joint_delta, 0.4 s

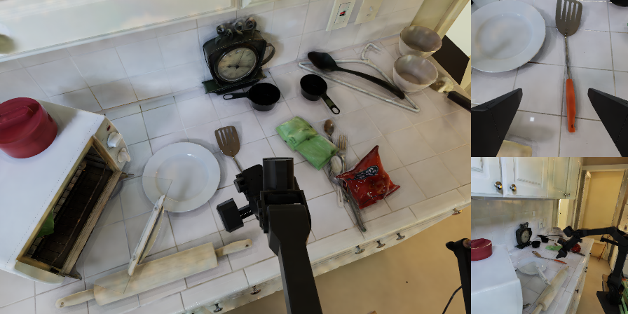R joints -44 91 71 -37 -15 -20, 321 -248 84, 56 -18 -81, -33 -94 -2, 86. Camera 151 -20 773, 34 -36 -87, -72 -69 0

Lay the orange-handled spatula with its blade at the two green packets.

R455513472530482475501
